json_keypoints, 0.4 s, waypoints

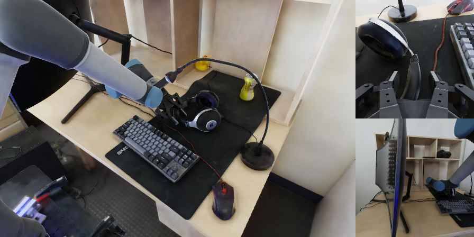R 642 -81 58, -2 -81 -58, -99 11 -11, 46. Camera 92 -468 639, 61 44 -66, 56 -83 -3
{"arm": {"points": [644.7, 16.6, 127.9, 674.4, -84.5, 61.7, 609.5, -77.3, 54.2]}}

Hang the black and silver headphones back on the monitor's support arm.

{"arm": {"points": [642.3, -2.4, 106.9, 671.0, -103.6, 40.5, 605.9, -96.2, 33.7]}}
